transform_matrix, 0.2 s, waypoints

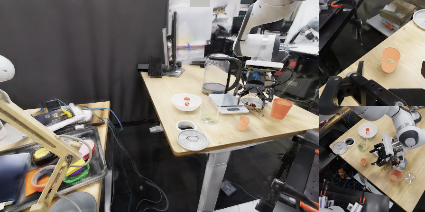R 386 -132 91, -26 80 -55, 95 30 -1, 88. Camera 216 540 411, 65 -59 -48, -67 -74 -1
matrix: -0.156 0.954 -0.257 0.386 0.523 0.300 0.798 -0.132 0.838 -0.010 -0.546 0.091; gripper: 0.088

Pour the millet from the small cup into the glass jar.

matrix: -0.154 0.964 -0.218 0.386 0.553 0.267 0.789 -0.128 0.819 0.001 -0.574 0.083; gripper: 0.089
